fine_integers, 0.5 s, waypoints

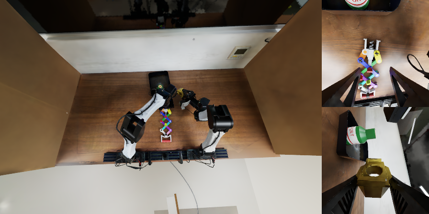R 444 -151 131, 78 63 -3, 9 -7 99, 61. L 342 -22 108, 9 -13 -99, 7 -99 14, 62. Camera 28 26 910, 37 0 -93, -4 -100 -1
44386,-15098,13143,9300,16997,17438,6094,34164,-2228,10785,30015,1192,1323,6246

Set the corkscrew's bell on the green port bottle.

44746,-13698,13862,4224,18486,17573,1962,36417,-1794,7573,31084,-809,4037,6188
